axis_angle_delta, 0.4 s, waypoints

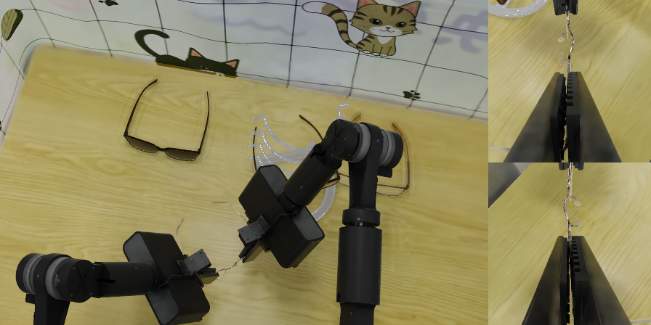R 338 -9 132, -48 36 -80, 74 66 -15, 2. L 288 49 136, 28 -52 -81, -76 -64 14, 2. Camera 71 -53 1326, 33 7 -94, 19 -98 0

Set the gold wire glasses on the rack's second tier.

right position: 0.4 -10.1 0.4; rotation: 0.19 0.16 -0.97 9.9; gripper: 0.0
left position: 1.3 -9.2 0.4; rotation: -0.10 -0.04 -0.99 8.6; gripper: 0.0
